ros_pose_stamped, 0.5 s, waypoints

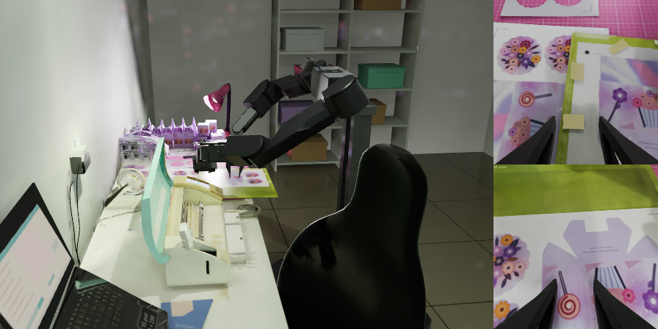R 368 -216 20, 10 72 -68, 100 -8 6, 38. L 509 -184 56, 9 -66 -74, -99 -11 -2, 45. Camera 502 1789 805, -9 -94 -34, -100 9 0
right_pose: {position: {x: 0.3678, y: -0.2164, z: 0.0196}, orientation: {x: -0.664, y: -0.632, z: -0.311, w: 0.249}}
right_gripper: {position: 0.0380}
left_pose: {position: {x: 0.5090, y: -0.1841, z: 0.0561}, orientation: {x: 0.693, y: -0.626, z: 0.274, w: 0.232}}
left_gripper: {position: 0.0446}

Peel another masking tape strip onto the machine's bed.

right_pose: {position: {x: 0.3621, y: -0.2238, z: 0.0087}, orientation: {x: -0.674, y: -0.631, z: -0.294, w: 0.245}}
right_gripper: {position: 0.0381}
left_pose: {position: {x: 0.5127, y: -0.1848, z: 0.0427}, orientation: {x: 0.693, y: -0.627, z: 0.274, w: 0.229}}
left_gripper: {position: 0.0453}
